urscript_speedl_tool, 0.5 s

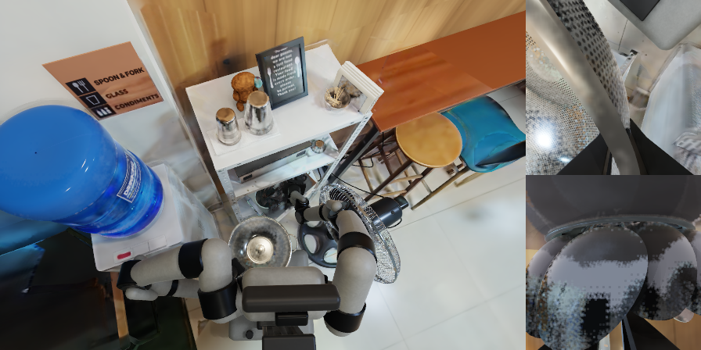R 161 1217 464, 5 50 87, -99 -6 9, 15. L -101 1224 56, 19 92 35, -74 37 -56, 11. Camera 680, 1 93 36, 100 -1 0

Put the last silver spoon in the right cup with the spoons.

speedl(in_tool([0.003, -0.001, 0.000, 0.00, 0.01, 0.00]), a=5) # right
rq_move(172) # right
speedl(in_tool([0.000, 0.000, 0.000, 0.00, 0.00, 0.00]), a=5) # left
rq_move(255) # left
